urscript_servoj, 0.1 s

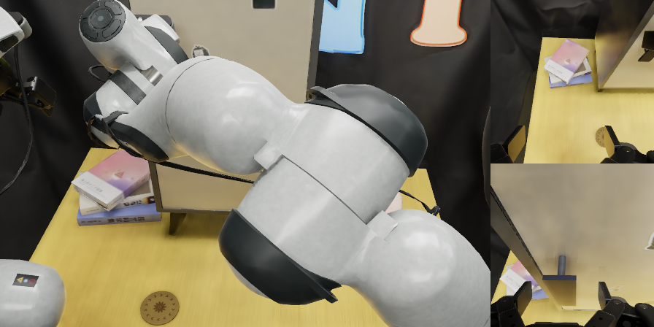R joints -68 -35 108 -102 3 144 49, 528 197 528, 68 2 -74, 3 -100 0, 79. L joints 3 -64 7 -159 3 124 6, 348 387 580, 49 -1 -87, 2 -100 2, 90. Camera -333 -71 1080, 75 7 -65, 9 -100 0
servoj([-1.1908, -0.6134, 1.8937, -1.7795, 0.0589, 2.5173, 0.8533]) # right
rq_move(29) # right
servoj([0.0584, -1.1218, 0.1294, -2.7791, 0.0475, 2.1611, 0.1019]) # left
rq_move(0) # left

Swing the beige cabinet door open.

servoj([-1.1953, -0.6363, 1.8889, -1.7678, 0.0696, 2.5142, 0.8517]) # right
rq_move(28) # right
